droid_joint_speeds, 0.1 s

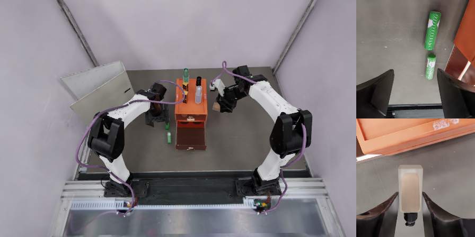R joints 13 100 84 -54 -29 -54, 362 -164 148, 18 55 -82, 95 -31 0, 32. L joints -25 101 75 -49 -3 -30, 314 153 83, 23 -5 -97, 9 -99 7, 65. Camera -155 30 924, 51 3 -86, -1 -100 -4

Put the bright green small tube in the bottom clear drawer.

[0.00, 0.00, 0.00, 0.00, 0.00, 0.00, 1.00, -0.01, 0.10, 0.00, 0.03, -0.02, -0.01, 0.24]
